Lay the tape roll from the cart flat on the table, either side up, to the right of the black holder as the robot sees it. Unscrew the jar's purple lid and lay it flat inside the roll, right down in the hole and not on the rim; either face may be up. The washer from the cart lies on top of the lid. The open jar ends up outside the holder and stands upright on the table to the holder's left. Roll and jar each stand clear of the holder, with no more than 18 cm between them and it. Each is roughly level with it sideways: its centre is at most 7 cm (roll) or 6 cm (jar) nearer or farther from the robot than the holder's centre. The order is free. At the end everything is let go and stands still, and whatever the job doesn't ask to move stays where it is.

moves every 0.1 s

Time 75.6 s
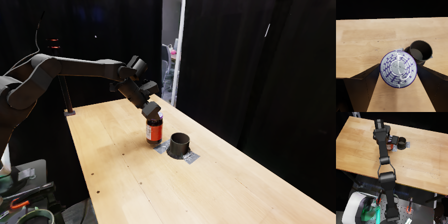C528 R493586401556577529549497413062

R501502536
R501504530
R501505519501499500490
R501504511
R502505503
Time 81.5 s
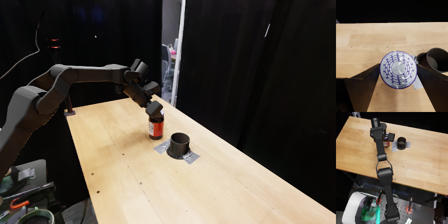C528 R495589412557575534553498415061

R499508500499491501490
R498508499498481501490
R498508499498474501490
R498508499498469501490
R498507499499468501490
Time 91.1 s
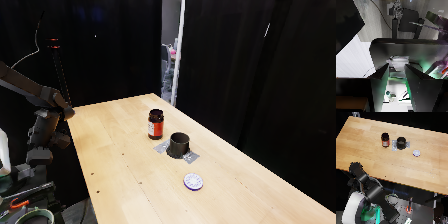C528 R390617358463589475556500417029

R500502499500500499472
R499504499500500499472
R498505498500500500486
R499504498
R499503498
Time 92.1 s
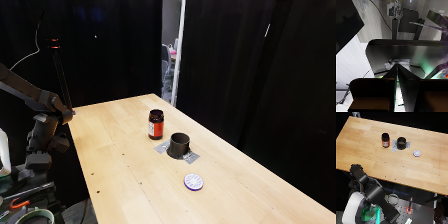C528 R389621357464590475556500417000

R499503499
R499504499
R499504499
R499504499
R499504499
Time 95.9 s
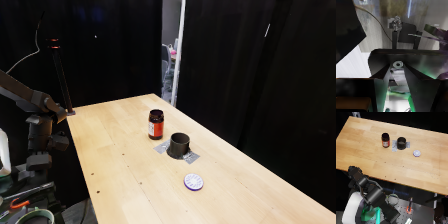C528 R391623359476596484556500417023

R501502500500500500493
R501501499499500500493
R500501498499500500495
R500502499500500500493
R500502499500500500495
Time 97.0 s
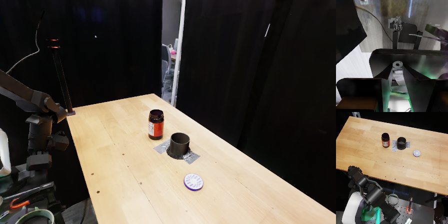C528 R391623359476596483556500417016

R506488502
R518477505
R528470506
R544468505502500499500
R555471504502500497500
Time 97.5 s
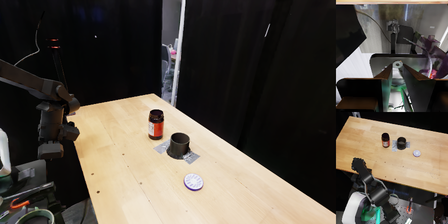C528 R405612361477596483555499417016

R563476501503501495500
R564480500505502493500
R564486497506503491500
R566488498506503489500
R566491497506503489500
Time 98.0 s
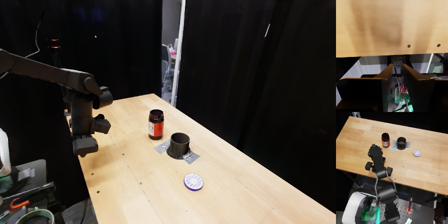C528 R438603358490599491551498414016

R567492497507503489500
R567495496507503488500
R568496495507503488500
R567498495507502488500
R566498496507502489500
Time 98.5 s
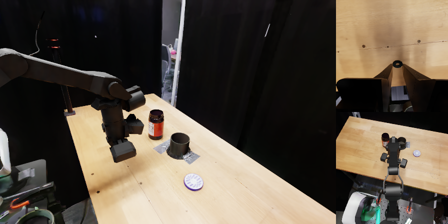C528 R471602355509600503547498412016

R567500495506503489500
R567500495506503490500
R567503494505502492500
R567504494505501493500
R562507494503501496500
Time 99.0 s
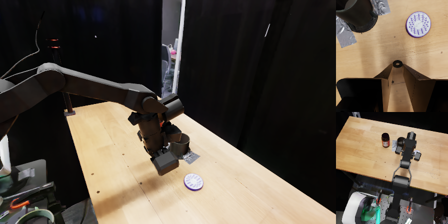C528 R504605350524597510543499410016

R559509495
R551511496
R545512495
R535515496
R527516498
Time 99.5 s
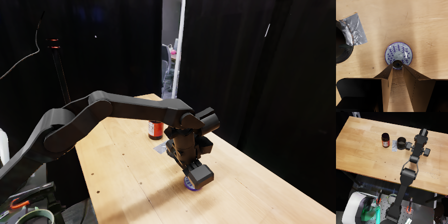C528 R526612347524597511542499409016

R516515499
R508513500
R503507500
R502502500
hold
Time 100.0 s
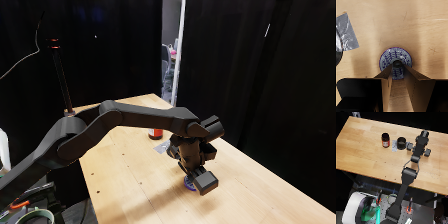C528 R529617347524597511543499410016

hold
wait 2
R500499500500500500514
R500500500500500500513
R500500501500500500507
R500500500
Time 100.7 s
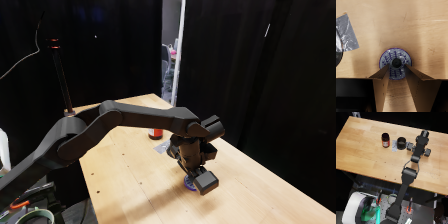C528 R530616347524597511543500410027

hold
hold
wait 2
R498494499
R497486499
R485476493
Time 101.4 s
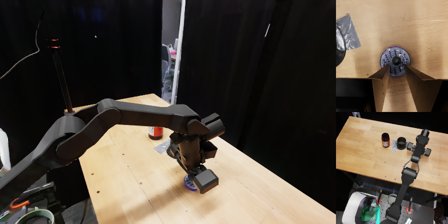C528 R528613346523597510543500410028

R472470487
R456473477499499501500
R446478473498498502500
R441486470497498504500
R440489470497498505500
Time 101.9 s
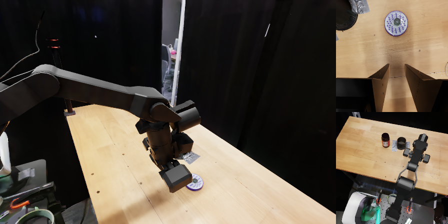C528 R504601335519598509545499411028

R440492469498498505500
R439495470497498505500
R438498469497498505500
R439499470497497505500
R439501469497497505500
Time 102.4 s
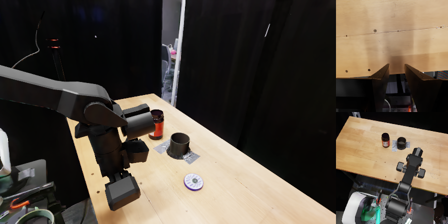C528 R472598321510599505549499413028

R439503469497498505500
R442506470497498504500
R445507472498498504500
R451509475499499503500
R457511478
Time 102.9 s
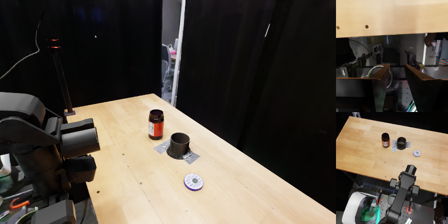C528 R445601308504600502551500414028

R466514482
R472515485
R481513489
R488511493
R495506497
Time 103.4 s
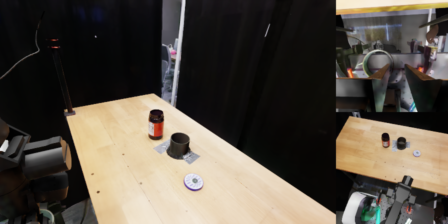C528 R434607302504600502551500414028

R498502499
hold
hold
hold
R499503500
R498506500499500501500
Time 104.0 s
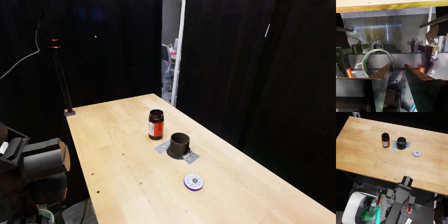C528 R433608302504600502551500414028

R494513499
R492519499
R491523498
R493523498
R496517498
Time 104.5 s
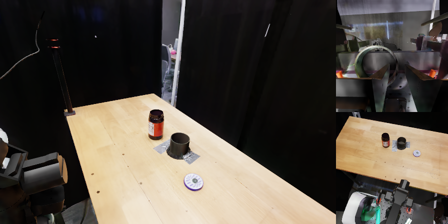C528 R429618302503600502551500414028

R498510499
R499504499
hold
R501500500500500500473
R501500501500500500473
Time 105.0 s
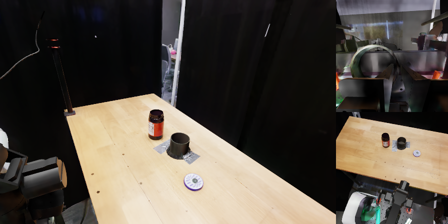C528 R429619301503600502551500414008

R500500500500500500487
hold
hold
hold
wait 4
R502494501
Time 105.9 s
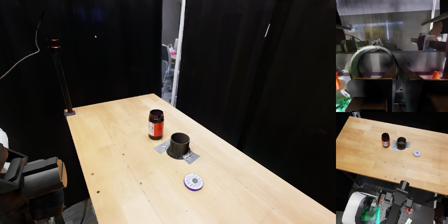C528 R429619301503600502551500414003

R504488502
R514476507
R522468510
R538466516501501498498
R548469520501502497498
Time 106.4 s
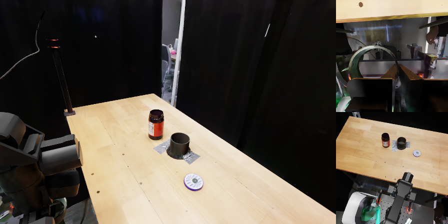C528 R441606306504600502550500414003

R556476523502503495498
R559483524503504494498
R561489524504505493498
R561491524505505492498
R561495523504505492498
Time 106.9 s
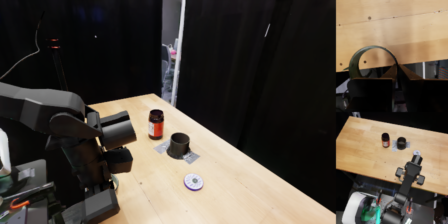C528 R471600317516599506544499410003

R562497524504505492498
R562500524504505493498
R562501524503504494498
R562503524502503496498
R561504524501502498498
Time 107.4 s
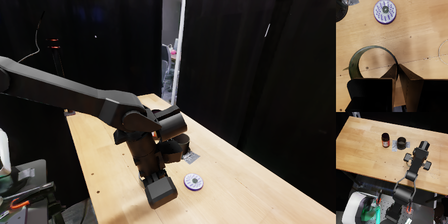C528 R503601328526596509538499407003

R558506521
R554507520
R547508517
R542508516
R535510513
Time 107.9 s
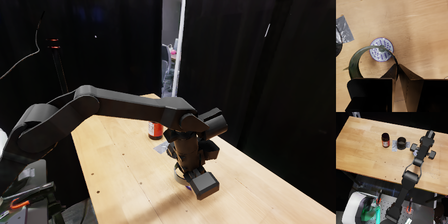C528 R527606336526596509537499407003

R529511511
R519511507
R511511503
R505506501
R502501500
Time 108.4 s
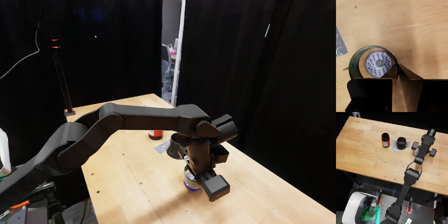C528 R534611339525596509537499407003

hold
hold
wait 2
R500504501
R499507501
R498512500
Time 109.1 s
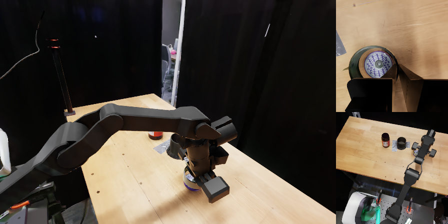C528 R534613339525596509537499407003

R499512500
R499511500
R500510500
R500509500
R500507500
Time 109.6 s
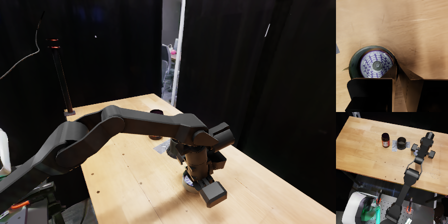C528 R534617339526596509537499407003

R500505500
R499502500
R499502500
R500502500
R500502499
hold
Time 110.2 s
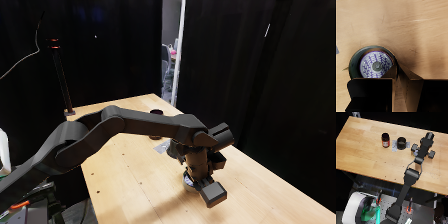C528 R534617339526596509537499407003

R500501500500500500520
R500500500500500500520
R499494500500500500517
R499488501
R494473499
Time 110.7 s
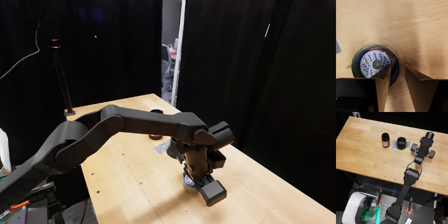C528 R533615339525596509537499407023

R490459495
R478451489501500499518
R468448486501500499518
R464457485500500499507
R466467485
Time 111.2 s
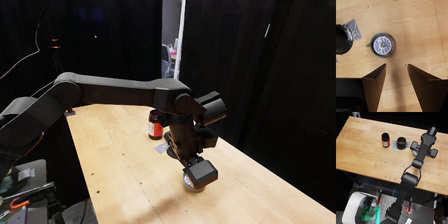C528 R520593334526596510537499407039

R478483490
R489493496
R497498499
hold
R501498500
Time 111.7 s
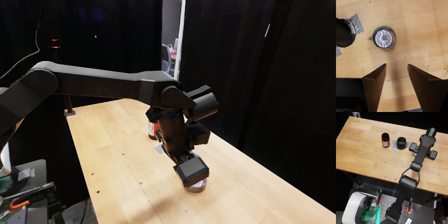C528 R516590332526596510537499407039

R500498500
R500498500
hold
hold
hold
hold
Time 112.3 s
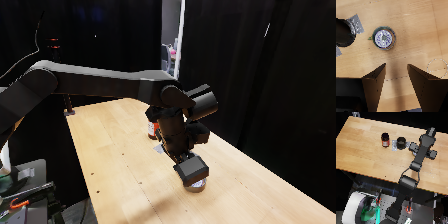C528 R516590332526596510537499407039

hold
hold
hold
hold
hold
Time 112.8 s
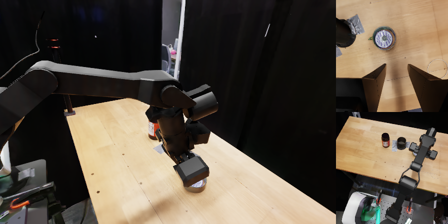C528 R516590332527596510537499407039

hold
hold
hold
hold
hold
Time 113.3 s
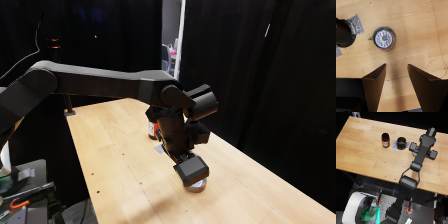C528 R516590332527596510537499407039

done
